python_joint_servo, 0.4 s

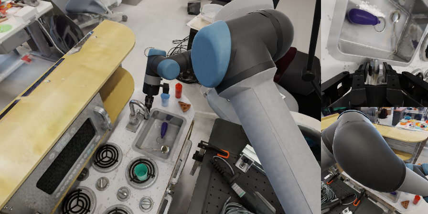R joints -219 -25 70 -109 -67 114, 660 -233 34, -6 55 -84, -36 77 53, 29. Camera 367 231 803, 26 -55 -79, -90 -43 0
arm.servo_j([-3.816, -0.444, 1.213, -1.909, -1.169, 1.989])
arm.gripper.move(0.029)

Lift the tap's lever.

arm.servo_j([-3.839, -0.524, 1.357, -2.057, -1.103, 2.215])
